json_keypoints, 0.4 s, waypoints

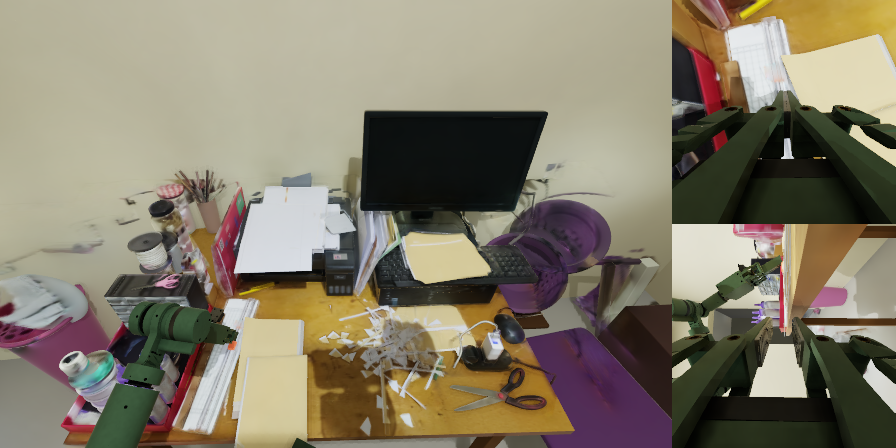R 335 75 11, 43 90 0, 0 0 -100, 25. L 589 277 35, 45 -14 -88, -29 -96 0, 0. Base. Camera 110 0 802, 78 0 -63, 0 -100 0
{"right": {"points": [283.7, -33.4, 11.0, 335.0, 75.0, 33.7, 335.0, 75.2, -11.2]}, "left": {"points": [534.5, 293.4, 140.9, 585.9, 267.3, 35.2, 591.7, 286.5, 35.2]}, "base": [0.0, 0.0, 0.000]}

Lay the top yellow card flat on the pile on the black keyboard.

{"right": {"points": [283.4, -33.1, 10.9, 334.7, 75.3, 25.6, 334.7, 75.4, -3.3]}, "left": {"points": [512.2, 295.6, 140.9, 563.6, 269.4, 35.2, 569.4, 288.5, 35.1]}}
